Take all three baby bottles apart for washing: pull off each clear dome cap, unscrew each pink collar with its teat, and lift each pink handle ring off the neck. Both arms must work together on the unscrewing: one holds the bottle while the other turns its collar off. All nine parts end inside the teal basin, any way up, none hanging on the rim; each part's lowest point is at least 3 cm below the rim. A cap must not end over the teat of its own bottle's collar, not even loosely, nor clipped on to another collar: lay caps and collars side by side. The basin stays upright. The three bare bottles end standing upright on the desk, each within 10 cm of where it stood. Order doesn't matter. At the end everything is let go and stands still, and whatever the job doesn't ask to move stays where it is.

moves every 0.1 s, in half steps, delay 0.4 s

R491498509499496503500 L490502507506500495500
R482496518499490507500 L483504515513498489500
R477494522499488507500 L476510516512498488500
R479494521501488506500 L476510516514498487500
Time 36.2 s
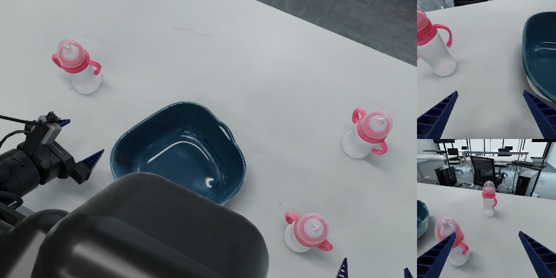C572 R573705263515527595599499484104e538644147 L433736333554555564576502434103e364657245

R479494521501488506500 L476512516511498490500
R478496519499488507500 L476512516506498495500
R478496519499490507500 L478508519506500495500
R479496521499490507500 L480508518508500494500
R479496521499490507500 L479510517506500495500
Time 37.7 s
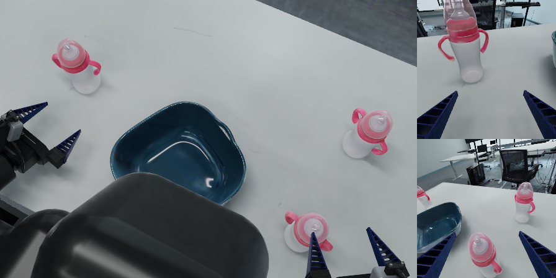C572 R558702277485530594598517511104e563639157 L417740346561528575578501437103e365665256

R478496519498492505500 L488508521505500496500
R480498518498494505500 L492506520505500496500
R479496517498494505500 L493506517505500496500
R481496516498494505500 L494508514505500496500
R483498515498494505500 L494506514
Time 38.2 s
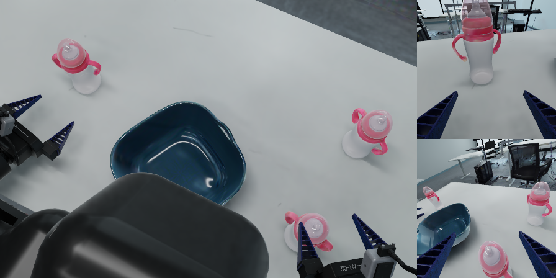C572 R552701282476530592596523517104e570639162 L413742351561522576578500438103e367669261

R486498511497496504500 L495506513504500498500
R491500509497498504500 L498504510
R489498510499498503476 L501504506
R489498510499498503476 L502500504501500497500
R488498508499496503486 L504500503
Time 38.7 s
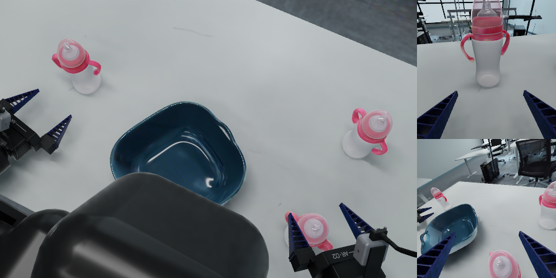C572 R547701286470531590594527522104e576639167 L411743356561517577578500438103e369673265

R490500507 L504502503
R492500506499498503500 L502502504
R494500505 L502502504502500499500
R495500507497498504500 L504502503
R495500507 L504502503
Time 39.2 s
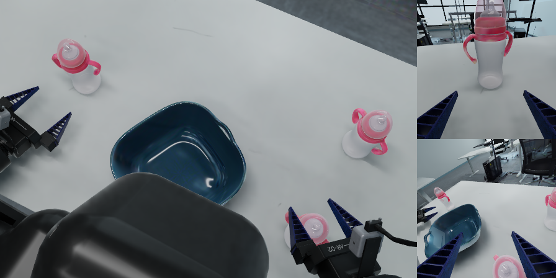C572 R545700289467531589593529524080e578640170 L410744357561515578578500438103e371675266

R495500507
R492500506499498503500 L503500501502500499500
R492498506 L504500503
R494498505 L504502503
R494500505499498503500 L502502504
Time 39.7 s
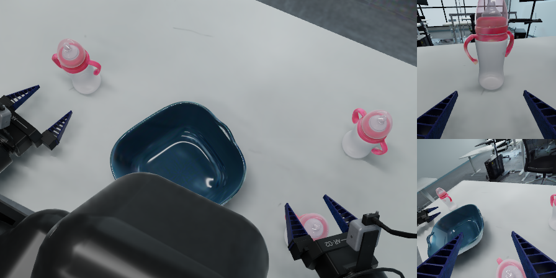C572 R543700290465532588592532525080e580640173 L411744358561514578579500438103e372676267

R490498507 L502502504501500497500
R495500504
hold
hold
hold
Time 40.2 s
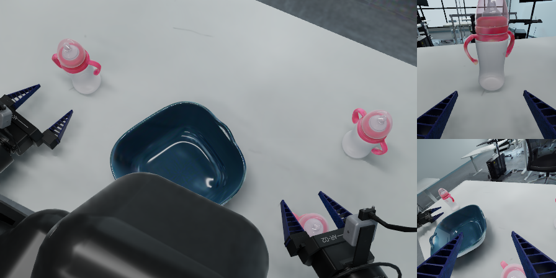C572 R541700292463531588591533526080e582640175 L411744359561513578579500438103e372677268

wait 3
R490500507497498504500 L508500507
R481498516495496504500 L517502516
R477498518495496504500 L522502523
R476498518495496504500 L521502521
R477498518497496504500 L520502519
R477496518498496505500 L521502521
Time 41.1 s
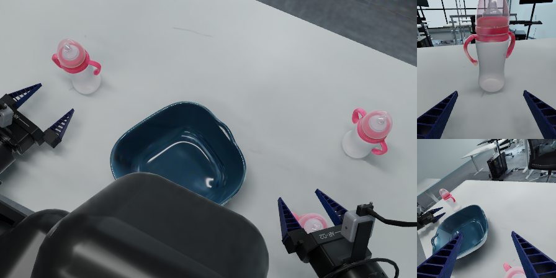C572 R539700293462532587590536526080e583641177 L412744360561512578579500438103e373678269

R477498518496496506500 L520502524
R477500518495496504500 L519502522
R479500517495498503500 L518504520
R479500517495498504500 L519504522
R475498517495496504500 L518504523
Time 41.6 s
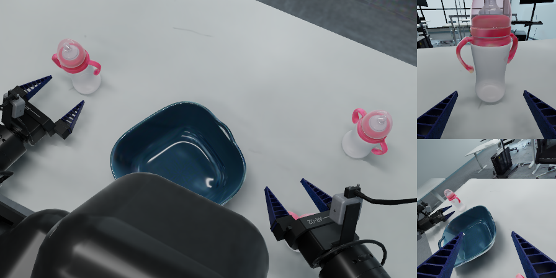C572 R533699298457533584587541528080e587642184 L417745366561512578579499438103e375680272

R477500518495498504500 L516504524
R479500517 L514504520
R482500513497500504500 L513504518
R484500512495498503500 L512504516
R484500512 L511502514
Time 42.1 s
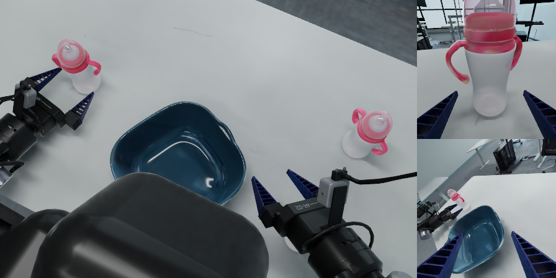C572 R527699302454535582584546528080e590644192 L422746371561512578579500438103e378682275

R491500509498500501500 L508502512
R490500507 L503502505
R488500508497500504500 L501502502
R487500506
R492500506 L501502502
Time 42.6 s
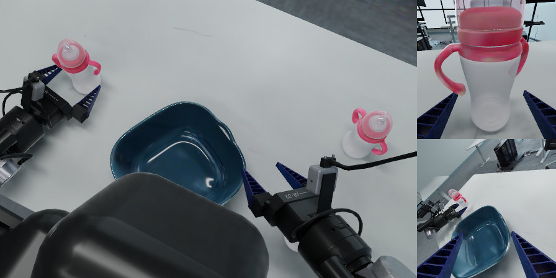C572 R523699305453537580583549526080e592647198 L426746375561512578579500438103e380684279

R492500506498500501500
R492500506
R492500506498500501500 L501502502
R494500505
R494500505498500501500
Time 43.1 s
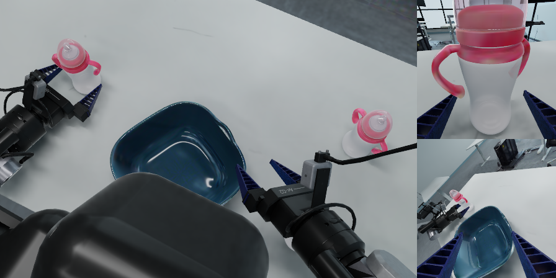C572 R520699307452537580582551525080e592649201 L426746376561512578579500438103e381684279

R492500506
R492500506498500501500 L501500502
R492500506
R494500505498500501500 L501500502
R494500505496500502500 L501500502
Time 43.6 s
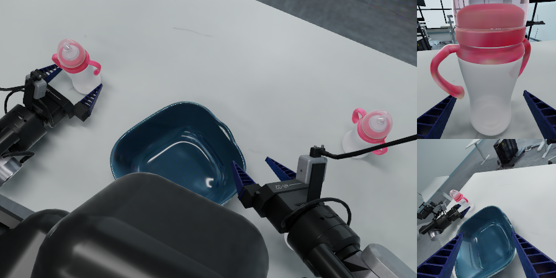C572 R518700308452538579582552524080e592650203 L426746376561512578579500438103e381684279

R495500504
L503500501500500500460
L504500503500500500460
L504500503500500500460
L501500502500500500460
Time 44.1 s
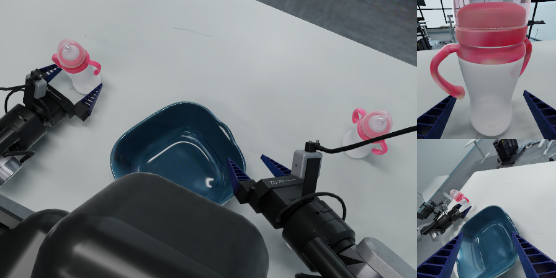C572 R516699310452539578581554523080e592651206 L426747377561512578579500438103e381684280

L500502500500500500460
L500502500500500500460
L499500498500500500460
L499500498
hold
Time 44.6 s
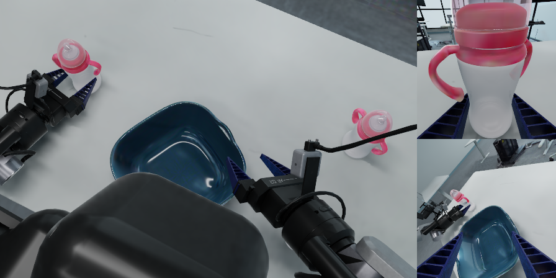C572 R516699310452540578581554523080e592651206 L427746377561512578579500438060e381684280

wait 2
L503490501502502504490
L504478500504504505490
L507468501506504504490
L510468502504504505490
L510470502504504503490
L512470503506506504490
L517474503507506505490
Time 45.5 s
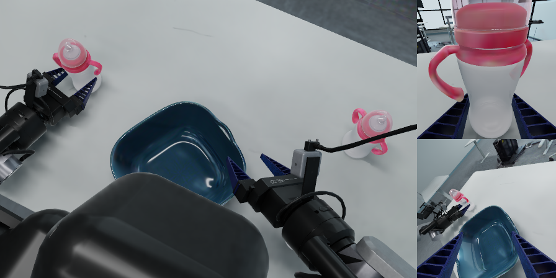C572 R516700310452540578581554523080e592651206 L428744376562512577578502437060e380683279

L521474503507506505490
L521474503506506504490
L521474503507506505490
L521476503507506505490
L519476502507506505490
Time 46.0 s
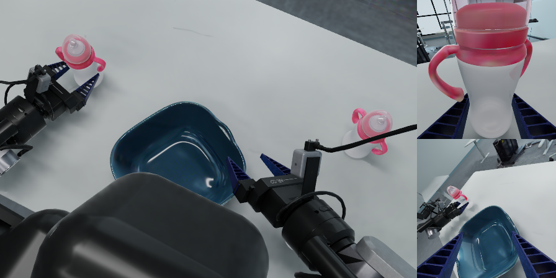C572 R516700310452540578581554523080e592651206 L431738376565512575574508434060e376679278

L521478501507508505490
L525480501508508507490
L528482502508508507490
L529480504508508507490
L529480504508508507490
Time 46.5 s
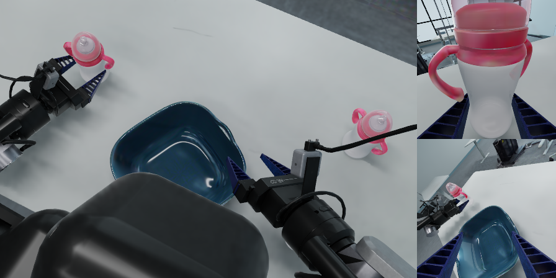C572 R516700310452540578581554523080e592651206 L436733377569512572570516430060e375677279

R493504508494498501500 L529482501508510507490
R486506518489496501500 L529486501509510509490
R483502524488494499500 L529486501511510508490
R482504522486494498500 L531486500510510506490
R483502524488494499500 L529490501508510507490
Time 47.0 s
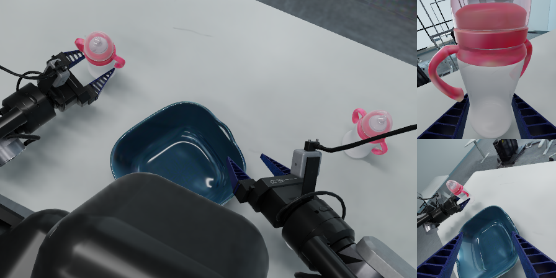C572 R516700310451540578581554522080e592651208 L443730377573513567563525427060e374676281

R484502523490496498500 L528492502509510509490
R484504523488496499500 L525492501509508509490
R482504522489496501500 L527492500508508507490
R485504525490498498500 L527494500508510507490
R484504523490498498500 L523494502508510507490
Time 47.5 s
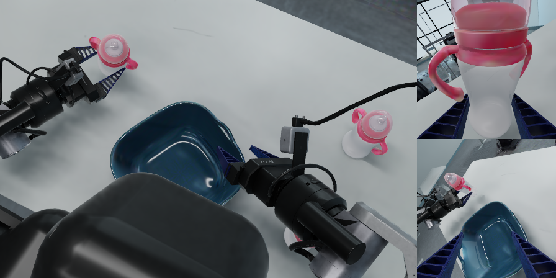C572 R512701315448549570580557519080e593648221 L450728376577514562554535424060e375675284

R483502524493498499500 L519496502508508507490
R484504523494500501500 L518498500508508507490
R484506521492500502500 L519498502508508507490
R484506521491500500500 L519498502507506505490
R484504523493502499500 L519498502507506505490
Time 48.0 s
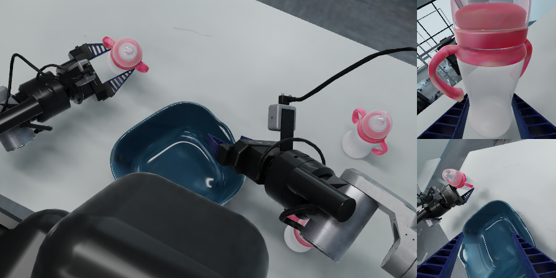C572 R507702321447556563580559515080e591647233 L456727376581516556545544423060e376674287

R483502524496504500500 L518500500508508507490
R483502524496504500500 L519500502508508507490
R483502524494504501500 L519500502508508507490
R484502523494504501500 L519500502508508507490
R483502524496504502500 L519502502506508508490
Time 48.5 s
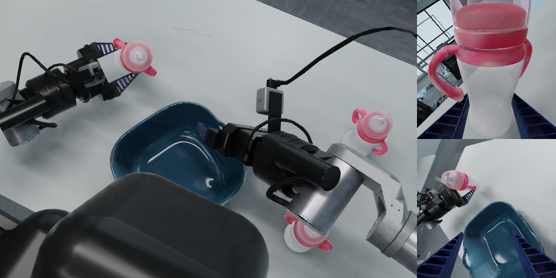C572 R502704327447560560579560509080e588648242 L460728376583518552537552423060e377674290

R483502524498506501500 L518502500506508508490
R484502523497508499500 L518502500508508507490
R483502524498506501500 L517502503508508507490
R483502524498506501500 L517502503508508507490
R484502523498508501500 L518500500508510507490
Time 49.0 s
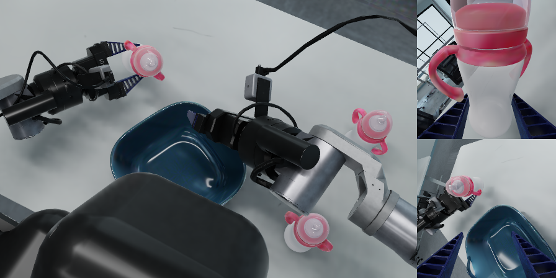C572 R498705332449563559579561503080e583651249 L465729376586521547528558424060e379674294

R483500524500508500500 L518502500508510507490
R484502521500508500500 L517502503508508507490
R485502519500508500500 L516502501508508507490
R486502518500508500500 L513500500507506505490
R488502517500506500500 L512500501507506505490
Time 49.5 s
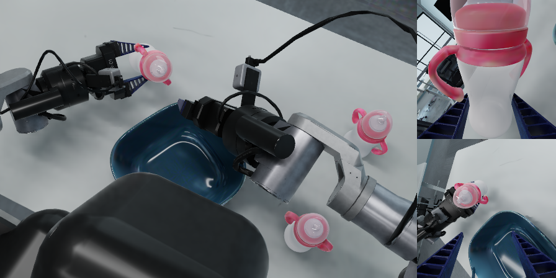C572 R493706338453564560579561496080e578654255 L469730376587524542518565426060e381673297

R490500516500506500500 L510500502504506505490
R492500515500506500500 L508498503
R490500511501506502500 L505498502504502503490
R492500511501506502500 L505500502
R493502508500504500500 L507498501503504501490
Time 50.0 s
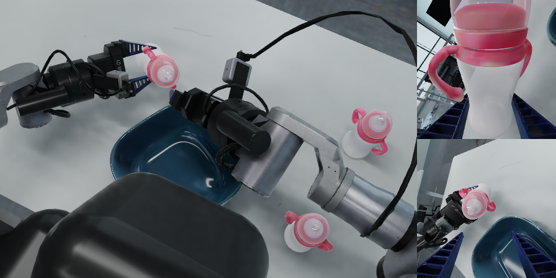C572 R490707343457565563579561491080e573657260 L472732375588527538509570429060e382673300

R495502509502504499500 L507498501
R495500509502504499500 L507498501503502501490
R495502507500504500500 L506498499
R495502507500504500500 L506498499503502501490
R495500507500504500500 L507498501503504501490
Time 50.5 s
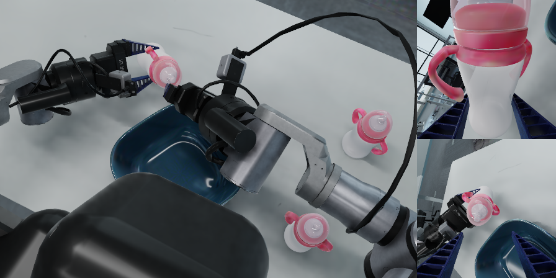C572 R487708345460564566578561487080e569659262 L473732376589528537506571430060e383673301

R495500507501504502500 L507498501
R495500509501504502500 L505496502501502502490
R495502507500504500500 L506498499
R498502505 L505496502503502501490
R498500505500504500500 L503496501
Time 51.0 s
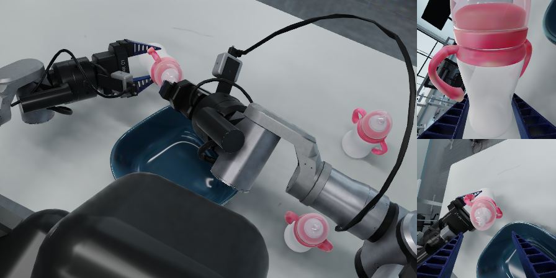C572 R486708347463564567578561485080e567661263 L474733376589529536504573431060e384673302

R497500508 L503496501
R494500505501502502500 L503496501
R498498505 L503496501
hold
hold
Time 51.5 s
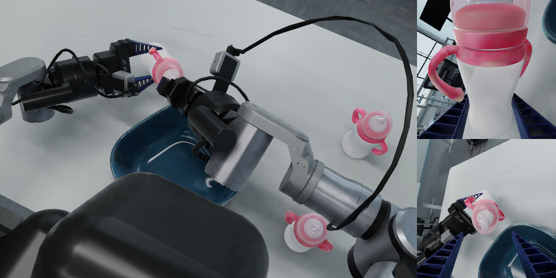C572 R485708349465564568577561482080e565662264 L474733376589530535502573432060e384672302

hold
R495508509
R493514517
R492518520
R492520520
R490518520
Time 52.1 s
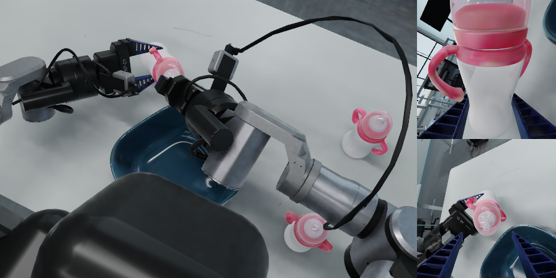C572 R484708350465564569577562482080e563663265 L475732376589530535502573432060e384672302

R493518521
R493518521
R492520520
R494514514
R497506508499500498460
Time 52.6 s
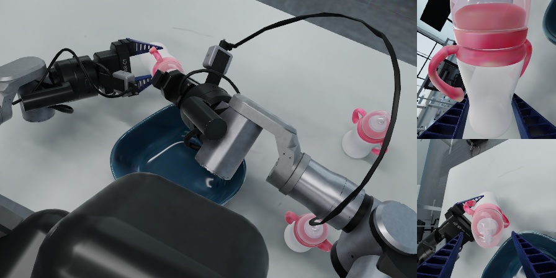C572 R482713355465564569576562482080e559664267 L475732376589530535502573432060e384672302

R499502503499500498460
R498500501501500497460
R500500500502500499460
R507484483500500500460
R517468465500500500460
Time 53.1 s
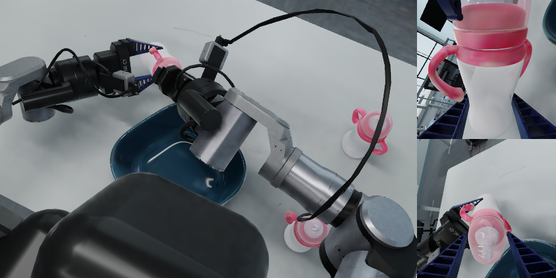C572 R480716358465564569576562481063e556665268 L475732376589530535502573432060e384672303

R523456451501498502490 L496504502
R526452443499496503490
R520474455497496504490
R512496470497494504490
R512510474496494502490
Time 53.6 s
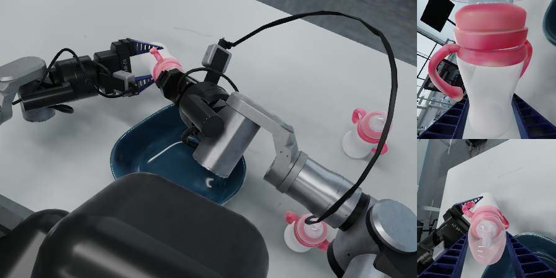C572 R482712354466564569577561481059e559664267 L475732376589530535502573432060e384672303

R513508476497496504490
R510514480496496502490
R507522483496496500490
R506526484496498502490
R510528484496498500490
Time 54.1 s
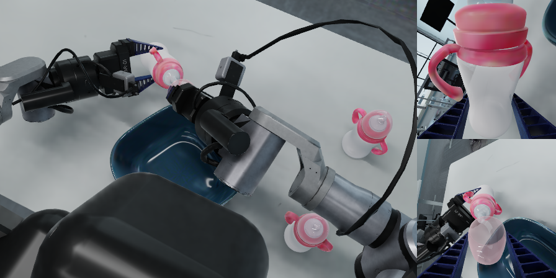C572 R487709344461565565576563483059e568663261 L475732376589530535502573432060e384672302

R510526484496498500490
R507526488496500500490
R507530488493500499490
R506530488493498499490
R504528489
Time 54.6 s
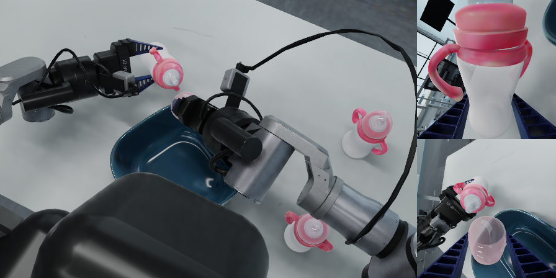C572 R488714340459567562576563483059e570664257 L475732376589530535502573432060e384672302

R506530488496500500490
R506530488495500498490
R505530491492500497490
R502530490492500497490
R503530492495500498490
